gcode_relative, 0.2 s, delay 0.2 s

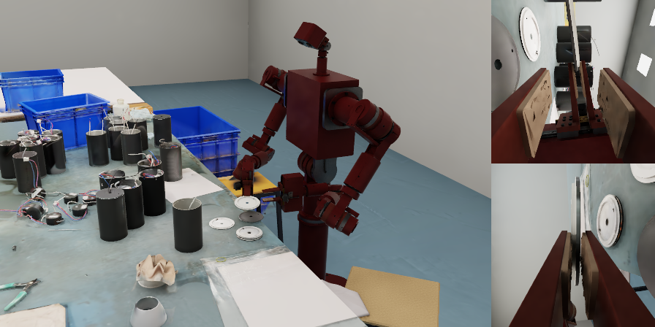R 357 127 88, 37 92 -14, -5 -13 -99, 5. L 288 145 85, 100 -8 -1, 1 0 100, 29. Camera 948 1740 843, -32 -88 -34, -94 34 0

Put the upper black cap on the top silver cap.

T1 G91 G1 X3.4 Y11.7 Z-1.5 A-2.6 B1.2 C0.9 S0.0
T2 G91 G1 X-3.4 Y0.1 Z-10.6 A0.0 B0.0 C0.0 S28.1
